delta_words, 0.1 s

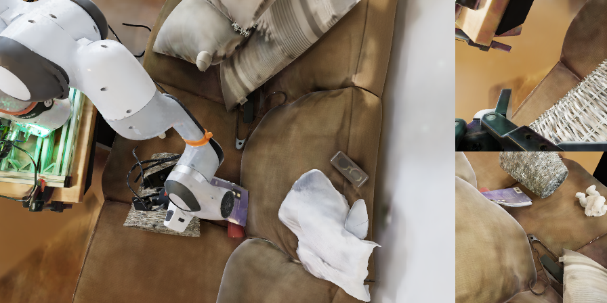R -264 947 8, -77 63 9, 61 69 40, 88. Camera 1406, 0 99 15, 100 0 0

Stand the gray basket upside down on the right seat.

R right 14 away 33 tipnear 2 ccw 13 tipright 2
